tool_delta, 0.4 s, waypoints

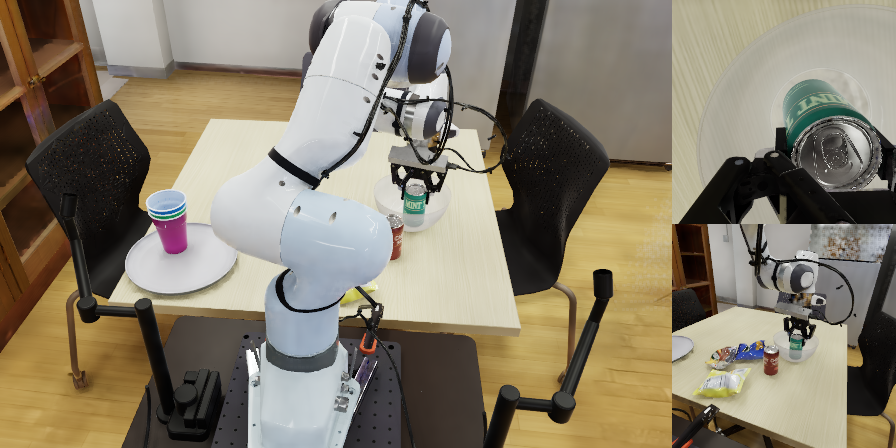R 203 839 1239, -1 100 0, -95 -1 31, 58. Camera 919, 0 60 80, 100 0 0

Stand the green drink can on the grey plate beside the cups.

R509501470500500500460
